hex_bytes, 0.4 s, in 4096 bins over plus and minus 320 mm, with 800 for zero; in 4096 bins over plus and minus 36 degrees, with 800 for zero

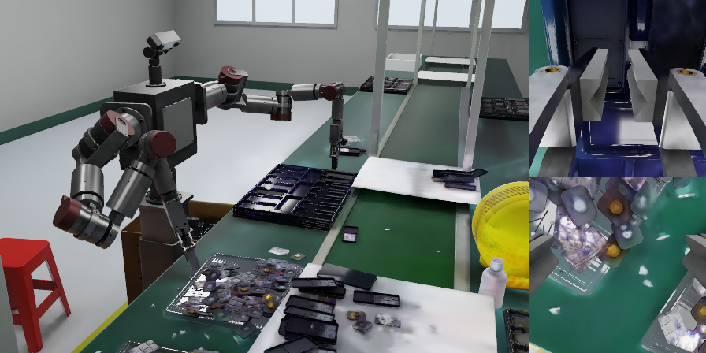R -192 727 1283, 29 95 -13, 30 -22 -93, 83. L 318 788 2307, 0 100 0, -34 0 -94, 14. Camera 820, 0 34 94, 100 0 0

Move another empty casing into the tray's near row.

8008008008008008000007FE7FD819800800800CE6
